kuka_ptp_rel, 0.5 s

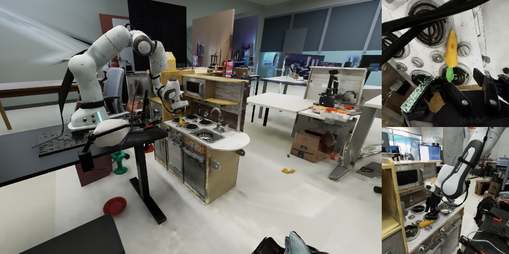R joints -21 54 21 -113 -22 180 -60, 642 83 111, 29 25 -92, -92 33 -20, 61. Camera -111 -1161 590, 53 76 -38, 82 -58 0

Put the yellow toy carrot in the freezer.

PTP_REL {A1 -0.08, A2 0.07, A3 0.01, A4 0.00, A5 -0.22, A6 0.10, A7 0.15}
GRIP(60.4)
